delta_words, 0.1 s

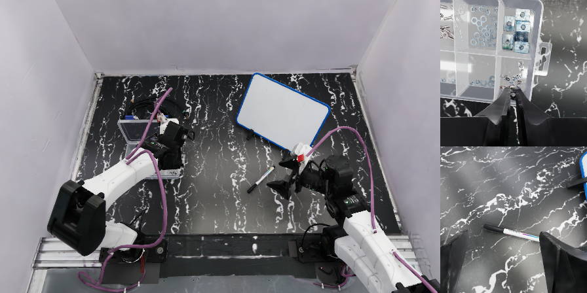R 171 820 389, -82 27 50, 53 2 85, 77. L -172 877 458, -11 83 55, 99 7 10, 7. Camera 957, -1 86 51, 100 1 0

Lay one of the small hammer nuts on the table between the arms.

R right 0 open 1 L right 23 up 1 near 8 tipnear 1 cw 12 close 7
